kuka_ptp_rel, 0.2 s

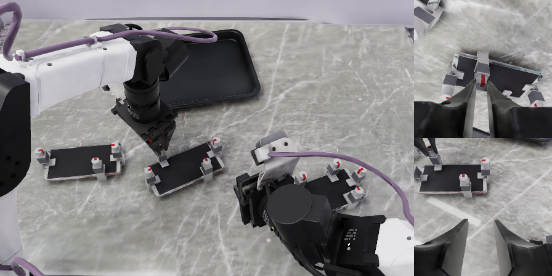R joints 67 66 17 23 37 16, 204 -69 103, 84 42 -34, 45 -89 0, 36. L joints -33 112 86 -61 -8 -77, 306 98 73, 11 9 -99, 70 -71 2, 14. Camera -116 2 711, 57 0 -82, 0 -100 0

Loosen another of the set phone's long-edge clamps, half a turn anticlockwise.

R: PTP_REL {A1 -0.14, A2 -0.04, A3 0.38, A4 -0.17, A5 -0.15, A6 0.20}
R: GRIP(36.1)
L: PTP_REL {A1 -0.14, A2 -0.16, A3 0.50, A4 -0.02, A5 0.06, A6 -0.01}
L: GRIP(40.4)
